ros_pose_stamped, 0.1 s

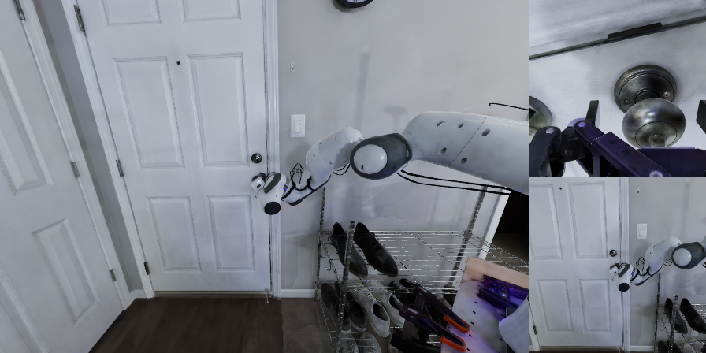R 950 36 176, 92 -40 5, 13 19 -97, 88. Camera 144 553 473, 79 -55 -27, -58 -81 -4
pose: {position: {x: 0.9497, y: 0.0364, z: 0.1760}, orientation: {x: -0.311, y: 0.617, z: -0.556, w: 0.462}}
gripper: {position: 0.0876}

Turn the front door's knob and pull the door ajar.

pose: {position: {x: 0.9549, y: 0.0400, z: 0.1732}, orientation: {x: -0.322, y: 0.610, z: -0.561, w: 0.458}}
gripper: {position: 0.0878}
